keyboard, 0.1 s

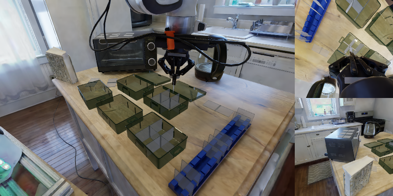R 91 261 515, -2 100 1, -97 -3 23, 2. Camera 384, -2 54 84, 100 4 0

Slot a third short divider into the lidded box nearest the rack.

> a6 f1 w5 q4 x2
